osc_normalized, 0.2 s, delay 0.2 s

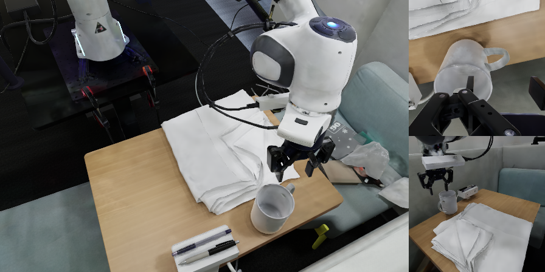R 721 217 161, 18 -6 -98, 36 93 1, 68. Camera 882 -125 717, -52 32 -79, 52 85 0

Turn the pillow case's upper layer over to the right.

[-0.153, 0.038, -0.061, 0.017, 0.055, 0.012, -1.00]
